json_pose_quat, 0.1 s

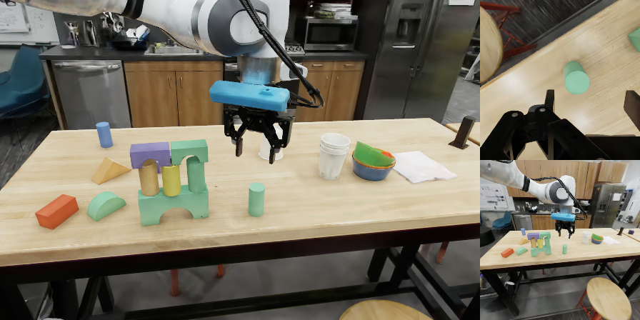R 534 -464 159, -2 -1 -100, 31 95 -1, 71. Camera -56 -476 487, 87 7 -50, 9 -100 3
{"arm": {"position": [0.534, -0.464, 0.159], "rotation": [0.009, -0.156, -0.988, 0.006], "gripper": 0.071}}

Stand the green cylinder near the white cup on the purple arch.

{"arm": {"position": [0.545, -0.469, 0.134], "rotation": [0.002, -0.101, -0.995, -0.001], "gripper": 0.072}}
